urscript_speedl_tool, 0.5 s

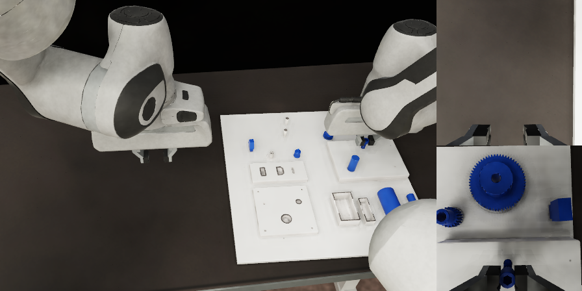R 335 662 622, 0 100 2, 100 0 6, 11. L -100 579 497, 0 100 0, 100 0 8, 27. Camera 708, 2 74 67, 100 -2 0

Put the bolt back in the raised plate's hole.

speedl(in_tool([-0.002, 0.000, 0.015, 0.00, 0.00, 0.00]), a=5) # right
rq_move(255) # right
speedl(in_tool([0.000, 0.000, 0.000, 0.00, 0.00, 0.00]), a=5) # left
rq_move(165) # left
